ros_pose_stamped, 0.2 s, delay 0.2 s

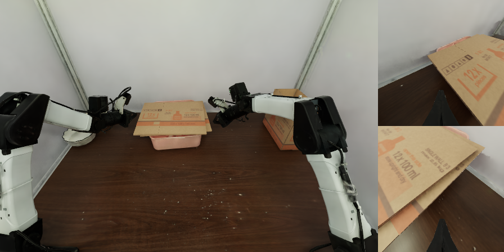R 546 -126 72, 42 54 -73, 78 -62 -1, 0. L 556 267 96, 78 -50 -38, -54 -84 1, 0. Camera -113 -14 582, 77 2 -64, 2 -100 0
right_pose: {position: {x: 0.5455, y: -0.1265, z: 0.0716}, orientation: {x: -0.838, y: -0.402, z: -0.329, w: 0.167}}
right_gripper: {position: 0.0000}
left_pose: {position: {x: 0.5559, y: 0.2670, z: 0.0963}, orientation: {x: 0.797, y: -0.232, z: 0.533, w: 0.161}}
left_gripper: {position: 0.0000}

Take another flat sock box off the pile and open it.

right_pose: {position: {x: 0.5467, y: -0.1264, z: 0.0746}, orientation: {x: -0.838, y: -0.402, z: -0.331, w: 0.164}}
left_pose: {position: {x: 0.5559, y: 0.2670, z: 0.0965}, orientation: {x: 0.797, y: -0.232, z: 0.534, w: 0.161}}
